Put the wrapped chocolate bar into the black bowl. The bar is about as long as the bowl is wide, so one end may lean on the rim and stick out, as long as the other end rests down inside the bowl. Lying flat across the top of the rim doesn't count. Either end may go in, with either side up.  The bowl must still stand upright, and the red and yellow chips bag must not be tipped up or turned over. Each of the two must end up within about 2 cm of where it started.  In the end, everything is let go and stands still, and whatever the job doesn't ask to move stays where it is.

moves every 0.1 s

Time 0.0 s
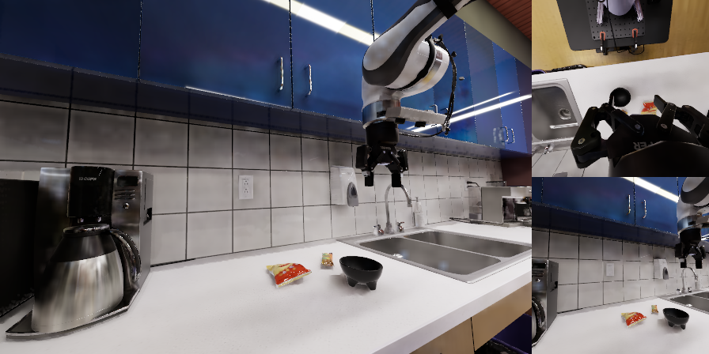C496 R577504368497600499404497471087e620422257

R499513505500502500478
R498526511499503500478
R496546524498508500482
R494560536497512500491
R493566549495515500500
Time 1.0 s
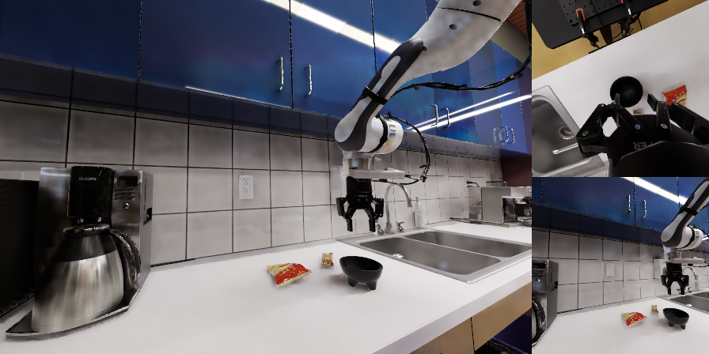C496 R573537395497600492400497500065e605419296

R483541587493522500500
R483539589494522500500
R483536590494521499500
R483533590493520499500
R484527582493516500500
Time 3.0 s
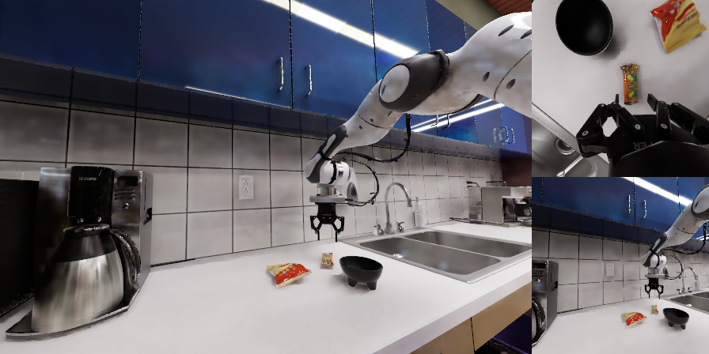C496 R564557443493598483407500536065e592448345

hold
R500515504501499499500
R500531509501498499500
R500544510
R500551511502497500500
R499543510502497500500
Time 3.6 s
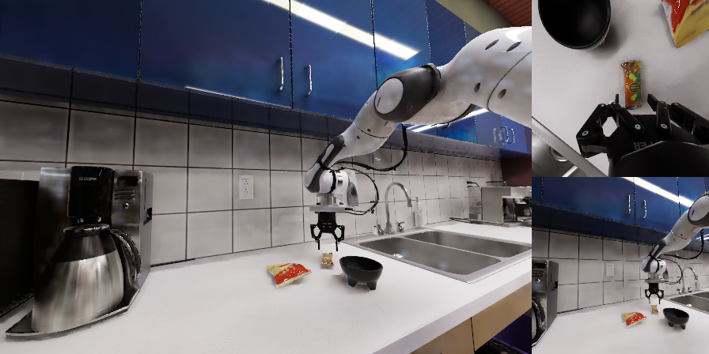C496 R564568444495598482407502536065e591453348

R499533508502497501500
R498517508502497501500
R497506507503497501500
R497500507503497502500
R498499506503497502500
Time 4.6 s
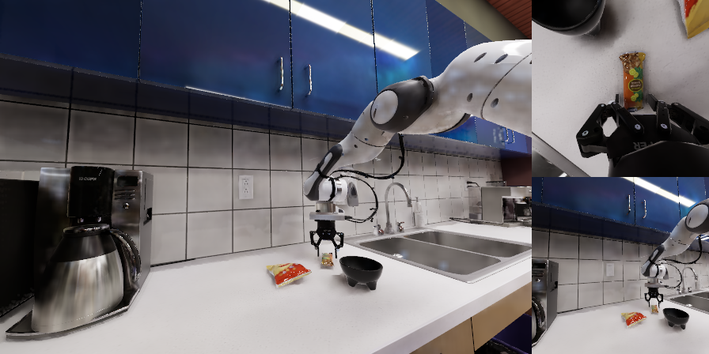C496 R564574446495598484406501534065e590457351

R500501498
R500501497
R501501497
R501500498
R501499498
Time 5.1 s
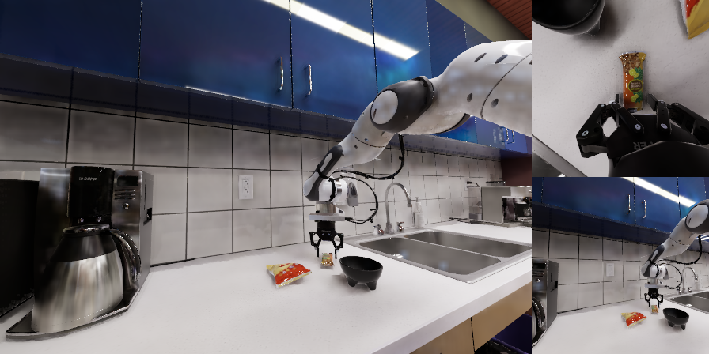C496 R564575446495599484406500533065e590457351

R501499498
R500498499
R500498499
R500498499
R500498499
R501498499
R501498499
R501498499
R501498499
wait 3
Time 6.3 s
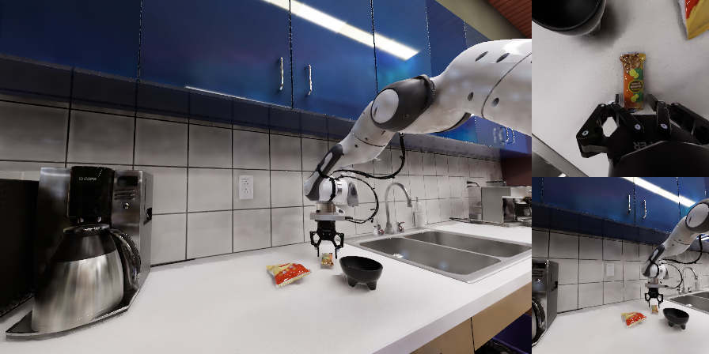C496 R564574446494598484406500533065e590457351

hold
hold
hold
R500500500500500500460
R500500500500500500460
R500500500500500500460
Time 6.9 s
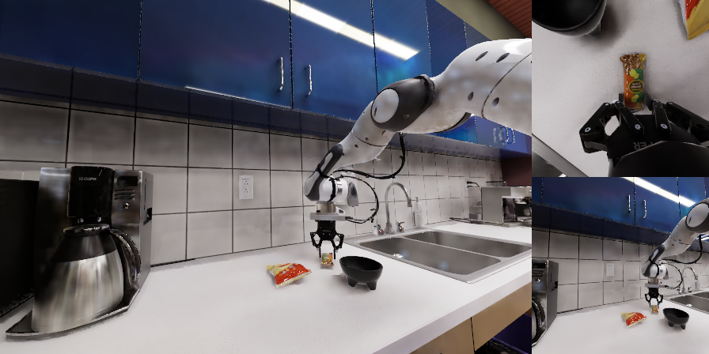C496 R564574446494598484406500533047e590457351

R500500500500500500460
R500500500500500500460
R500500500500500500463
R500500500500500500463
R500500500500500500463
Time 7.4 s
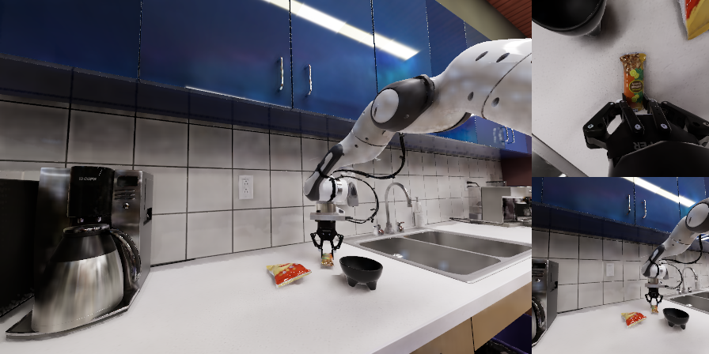C496 R564574446494598484406500533038e590456350

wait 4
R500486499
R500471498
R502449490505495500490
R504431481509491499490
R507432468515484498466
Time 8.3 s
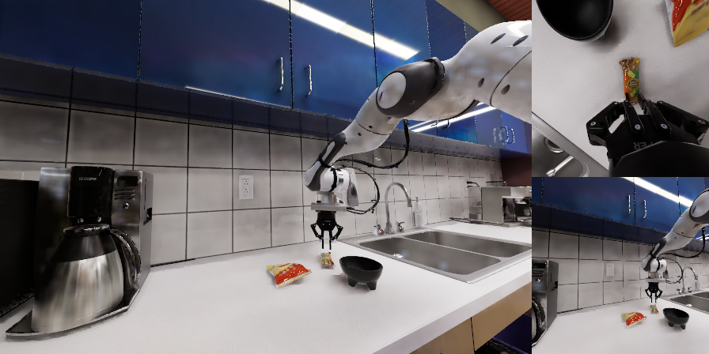C496 R564561446494599490404497528020e592448345

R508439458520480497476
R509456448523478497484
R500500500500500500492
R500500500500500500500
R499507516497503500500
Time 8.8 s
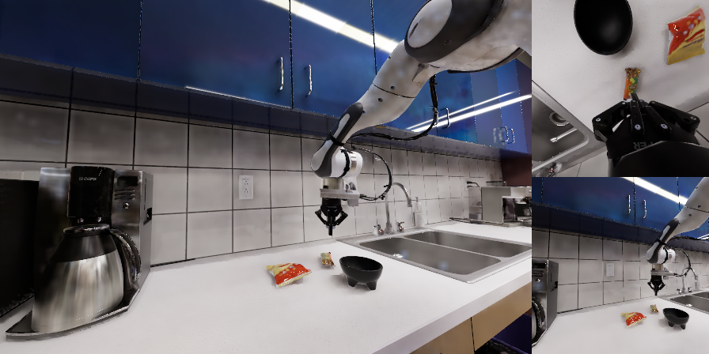C496 R565547437495600506401494513000e595432328

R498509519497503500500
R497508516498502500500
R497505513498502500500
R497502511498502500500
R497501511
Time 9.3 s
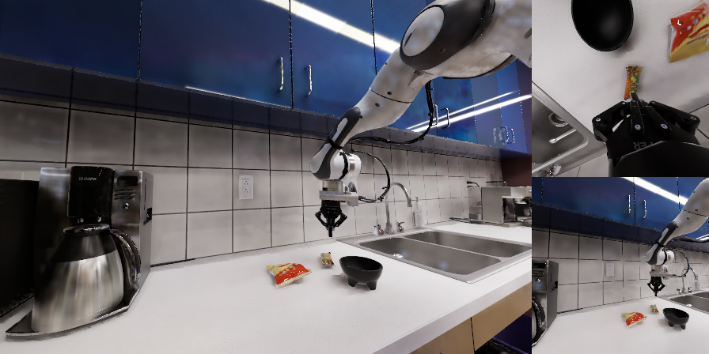C496 R565550439495600504401495513000e594434331

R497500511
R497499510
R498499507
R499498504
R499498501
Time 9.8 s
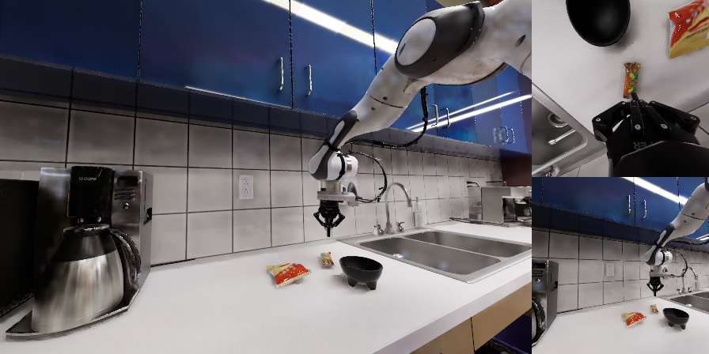C496 R564550442495600503401495515000e594436334

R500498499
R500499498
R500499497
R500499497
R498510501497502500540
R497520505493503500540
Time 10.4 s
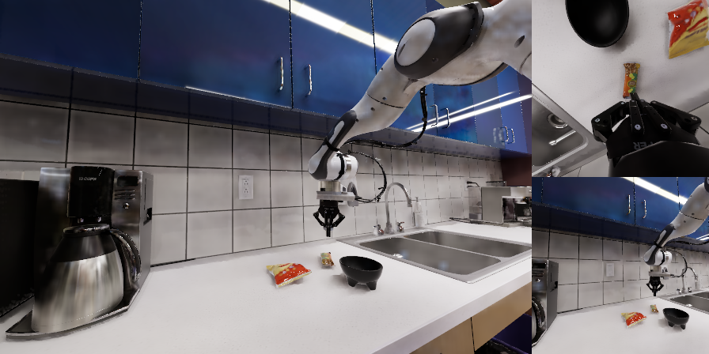C496 R564551442495600502401495516008e593437335

R497531511489505500540
R496539516486506499540
R496545519486506499540
R497547520487505499535
R498544518492503500526
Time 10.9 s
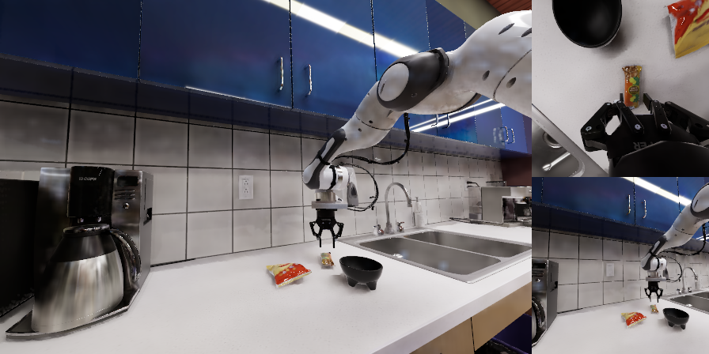C496 R563564443497599485403500523052e590448345

R499540516496502501517
R500530512498502501508
R500520509
R500510508
R500504507
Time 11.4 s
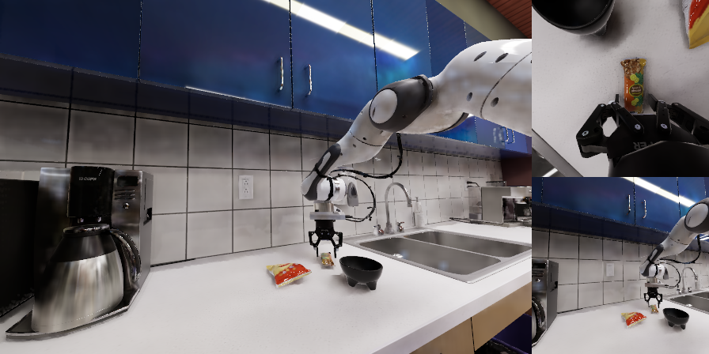C496 R562574445497598482403501524065e589457351

R501501506
R501501505
R501501504
R500502502
R499502501
